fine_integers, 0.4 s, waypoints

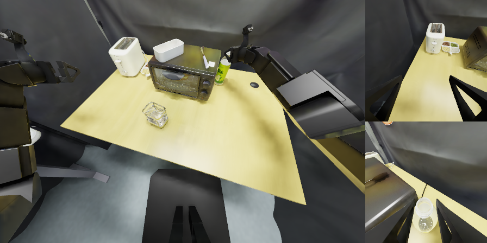R 828 -238 199, 87 37 -34, 39 -92 -1, 43. L 598 493 247, 87 -2 -50, -2 -100 0, 100. Base. Camera 218 22 500, 50 0 -87, 0 -100 0
82821,-23849,19887,-23476,-4676,-16464,4336,59761,49286,24687,27117,-251,15635,9961,0,0,0

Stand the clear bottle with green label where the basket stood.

82781,-23740,19732,-23400,-4589,-16473,2878,59776,49265,24682,27031,-247,15541,10000,0,0,0
